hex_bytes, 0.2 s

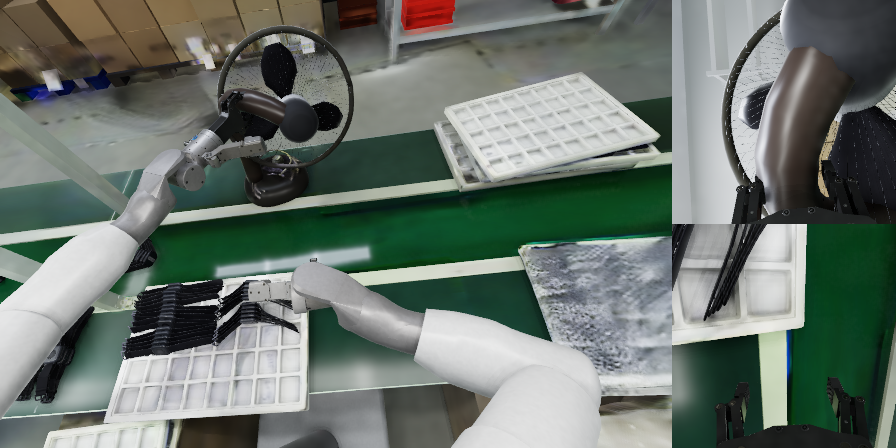R -135 666 261, -18 88 43, -9 -45 89, 72. L -285 418 653, 42 2 91, -1 100 -2, 52. Camera 761, -11 84 54, 99 13 0

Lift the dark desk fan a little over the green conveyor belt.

8008008008008008000007F580B7FD800800800D58
